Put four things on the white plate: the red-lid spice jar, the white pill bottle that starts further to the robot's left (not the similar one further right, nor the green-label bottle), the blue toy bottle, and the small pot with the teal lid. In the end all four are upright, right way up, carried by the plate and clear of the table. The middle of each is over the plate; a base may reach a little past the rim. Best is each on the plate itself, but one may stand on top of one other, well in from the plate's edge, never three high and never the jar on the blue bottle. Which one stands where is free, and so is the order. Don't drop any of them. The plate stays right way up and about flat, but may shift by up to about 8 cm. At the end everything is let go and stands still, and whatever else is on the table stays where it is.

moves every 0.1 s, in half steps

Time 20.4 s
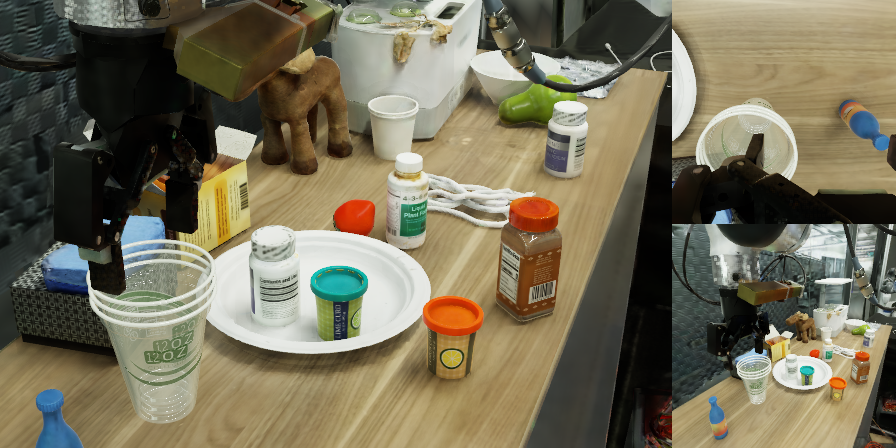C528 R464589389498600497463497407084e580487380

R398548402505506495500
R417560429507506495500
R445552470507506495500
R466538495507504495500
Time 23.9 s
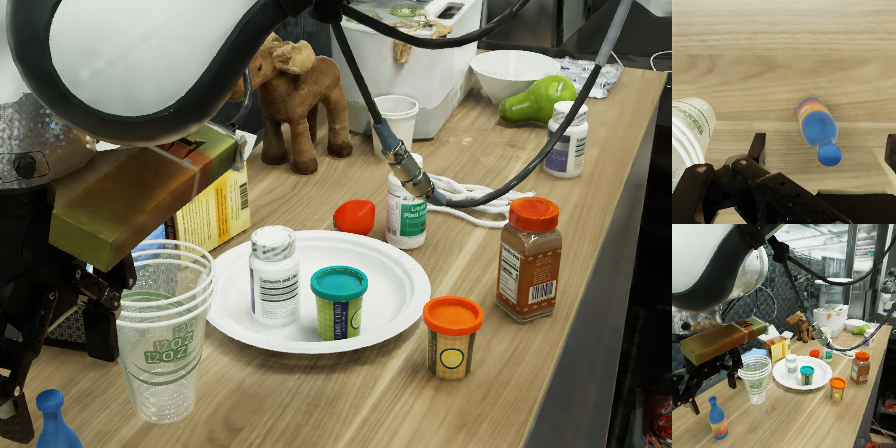C528 R454605377503600500460501408077e566500378

R484512499501500506460
R484512499501500506460
R487512501499500504460
R491512502500500502460
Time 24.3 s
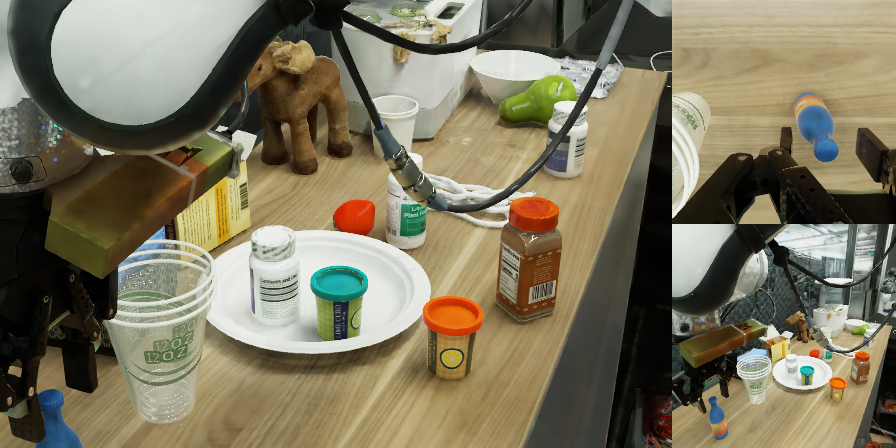C528 R452606377501600500460500408043e565500378

R496508501500500502460
R498504502500500502462
R500498502500500500471
R502496500500500500479
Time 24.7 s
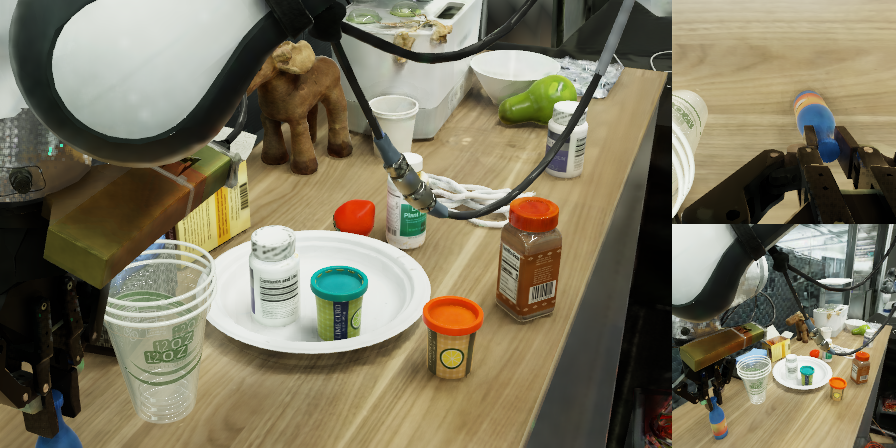C528 R452607377500600500460500408015e565500378

R502496500500500500486
R502496500500500500486
R502496500500500500486
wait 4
R502476500
R502454500
R502406498
